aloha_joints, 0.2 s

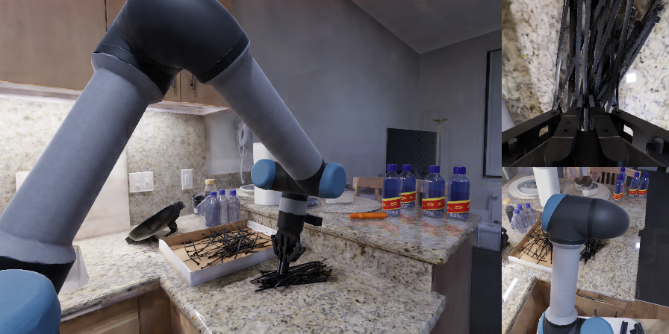R joints -181 -61 100 -117 -88 10, 556 133 36, -22 5 -97, -20 -98 0, 5. Camera 44 -297 365, 68 73 -7, 73 -68 -2
[-3.162, -1.059, 1.750, -2.041, -1.532, 0.178, 0.06]

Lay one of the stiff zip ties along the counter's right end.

[-3.164, -1.083, 1.738, -2.004, -1.533, 0.175, 0.00]
